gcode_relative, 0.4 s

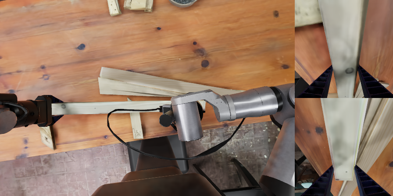R 212 -210 69, -3 -22 -97, 99 -12 0, 46. L 286 363 65, -2 -15 -99, 99 -13 0, 57. Camera 292 -43 791, -2 3 -100, -15 -99 -3

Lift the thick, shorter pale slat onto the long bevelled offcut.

T1 G91 G1 X7.3 Y55.3 Z0.1 A0.0 B-0.4 C1.5 S0.0
T2 G91 G1 X-5.4 Y57.0 Z-0.7 A0.0 B0.1 C1.6 S15.3
